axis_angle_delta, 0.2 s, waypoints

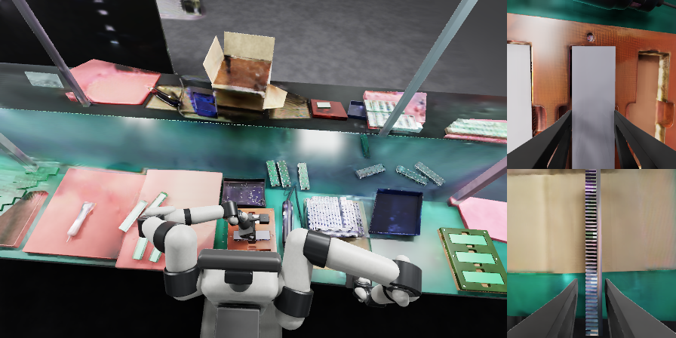R 131 -468 36, 51 -1 -86, -2 -100 0, 28. L 275 -34 58, -16 -41 -90, -98 -8 21, 44. Camera -154 -23 1235, 56 0 -83, 4 -100 3

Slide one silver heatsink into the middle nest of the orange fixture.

right position: 0.0 0.0 0.0; rotation: -0.19 -0.60 0.77 0.4; gripper: 2.9
left position: 0.3 -0.2 -0.2; rotation: -0.80 -0.33 -0.50 0.9; gripper: 3.3
